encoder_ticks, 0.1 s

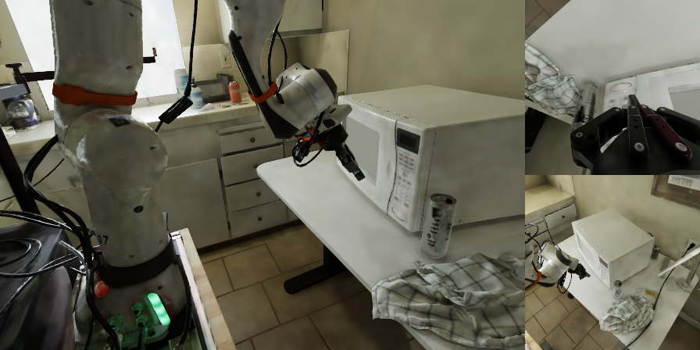R joints 20 13 -10 -133 -69 155 106, 572 64 163, 43 -35 -84, 57 82 -5, 0. Camera 57 -482 516, 35 84 -42, 90 -42 -9
2275,2195,1933,530,1260,3814,3254,0

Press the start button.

2303,2289,1906,594,1132,3808,3416,0
